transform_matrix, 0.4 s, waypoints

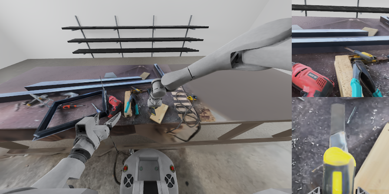R 515 -32 75, 34 1 -94, 5 -100 0, 37. L 348 253 227, 93 -1 -36, 0 -100 4, 119. Base. Camera 64 27 653, 71 0 -70, 0 -100 0
right matrix: 0.940 0.050 0.336 0.515 0.048 -0.999 0.014 -0.032 0.337 0.003 -0.942 0.075; gripper: 0.037
left matrix: 0.363 0.002 0.932 0.348 0.036 -0.999 -0.012 0.253 0.931 0.038 -0.363 0.227; gripper: 0.119
base: 0.000 0.000 0.000

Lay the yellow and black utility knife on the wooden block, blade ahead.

right matrix: 0.940 0.022 0.339 0.511 0.022 -1.000 0.003 -0.080 0.339 0.005 -0.941 0.075; gripper: 0.031
